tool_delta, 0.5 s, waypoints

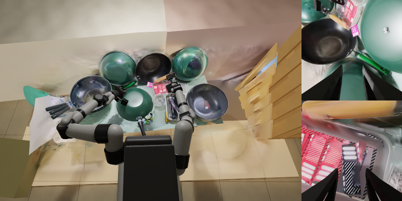R 174 1269 783, -24 82 51, 90 -1 44, 43. L -176 1093 633, 59 58 56, -42 82 -40, 32. Camera 1313, 1 89 46, 100 -1 0

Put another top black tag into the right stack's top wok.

R504499502500502501501 L500500500500500500500
